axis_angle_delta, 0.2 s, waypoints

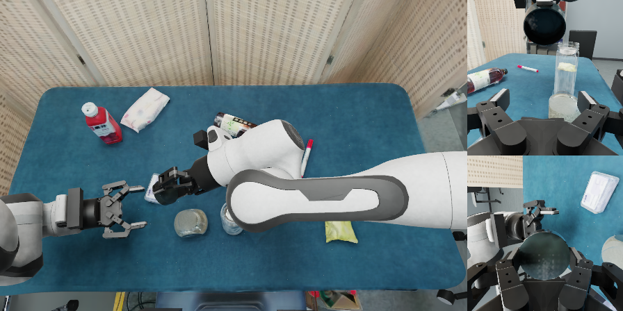R 369 144 235, -18 80 -57, 7 -57 -82, 59. L 352 227 148, 20 -97 -16, -98 -21 -1, 85. Camera 187 -13 879, 39 1 -92, 2 -100 0

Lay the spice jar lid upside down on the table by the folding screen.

right position: 0.8 0.6 0.9; rotation: 0.99 0.15 0.05 9.5; gripper: 1.9
left position: 1.7 0.8 4.2; rotation: -0.95 0.23 0.22 2.0
